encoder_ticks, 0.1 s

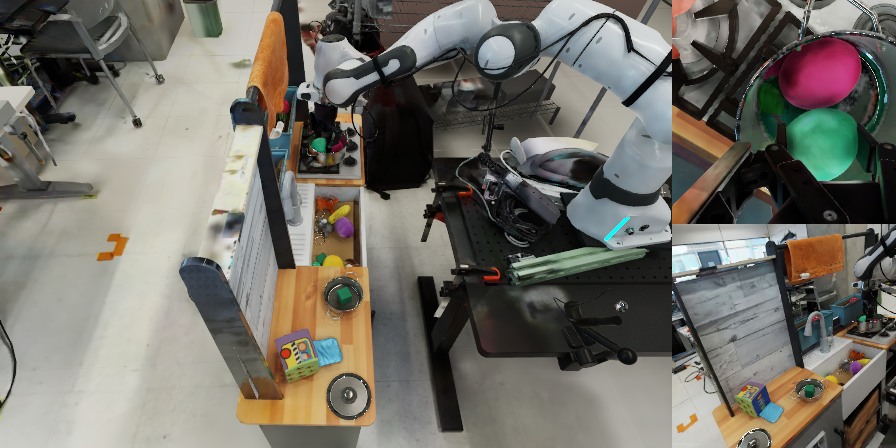R joints -39 79 16 -48 -13 128 -68, 678 -386 80, 7 6 -100, -64 77 0, 55. Camera 620 634 895, 1 -64 -77, -100 -3 1
1603,2942,2231,1500,1906,3506,1272,55

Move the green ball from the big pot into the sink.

1602,2921,2231,1482,1905,3498,1277,14
